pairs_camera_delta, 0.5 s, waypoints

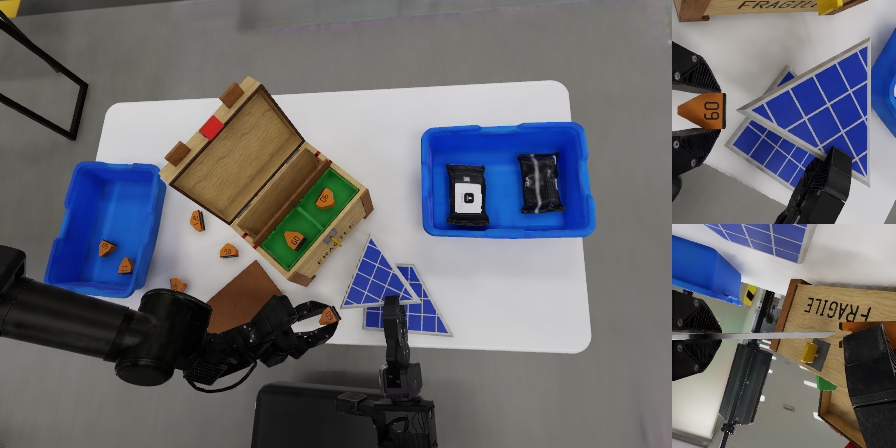R 107 146 720, -7 -98 20, -47 -15 -87, 5. L -18 187 771, 68 -7 73, 51 76 -40, 32. Camera 855, -17 -24 -96

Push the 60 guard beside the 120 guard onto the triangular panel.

R: position x=+0 y=+0 z=+1 rotation rx=-0.1 ry=+0.0 rz=+0.0 grip=-5 | L: position x=+12 y=-13 z=-6 rotation rx=-0.3 ry=-0.2 rz=-0.1 grip=-32
